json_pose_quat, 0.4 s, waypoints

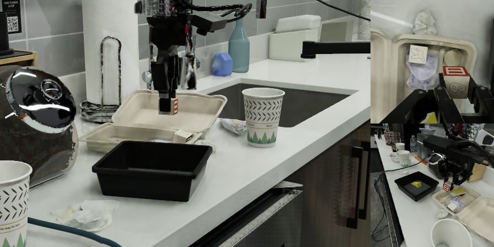R 556 494 105, -5 0 -100, -100 6 5, 30. Camera -592 232 366, 95 19 -25, 19 -98 0
{"arm": {"position": [0.556, 0.494, 0.105], "rotation": [0.020, 0.684, -0.729, -0.016], "gripper": 0.030}}

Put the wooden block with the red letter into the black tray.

{"arm": {"position": [0.438, 0.515, 0.098], "rotation": [-0.009, 0.696, -0.718, 0.004], "gripper": 0.000}}
